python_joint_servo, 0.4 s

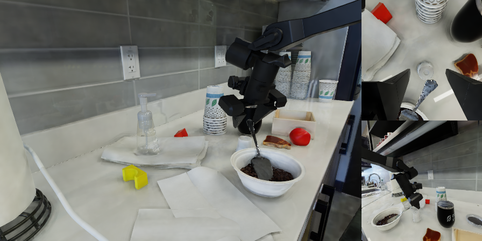R joints 9 102 88 -56 9 22, 407 34 98, 36 -11 -93, -26 -96 1, 64. Camera 59 535 302, 76 -58 -31, -61 -79 -3
arm.servo_j([0.149, 1.778, 1.529, -0.971, 0.162, 0.387])
arm.gripper.move(0.064)

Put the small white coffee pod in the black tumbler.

arm.servo_j([0.144, 1.778, 1.476, -0.919, 0.153, 0.384])
